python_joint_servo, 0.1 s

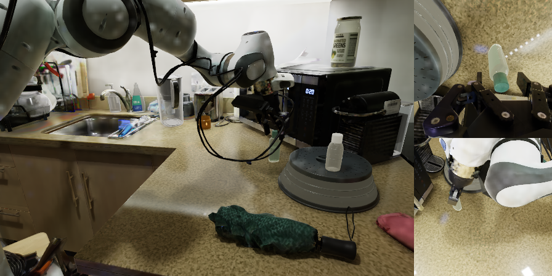R joints 1 40 -5 -77 3 136 4, 811 -52 103, 31 -5 -95, 13 99 -1, 60. Camera 92 -514 392, 62 71 -33, 74 -67 -3
arm.servo_j([0.011, 0.706, -0.094, -1.351, 0.046, 2.378, 0.075])
arm.gripper.move(0.060)

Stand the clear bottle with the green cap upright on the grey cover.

arm.servo_j([0.005, 0.709, -0.086, -1.356, 0.052, 2.412, 0.063])
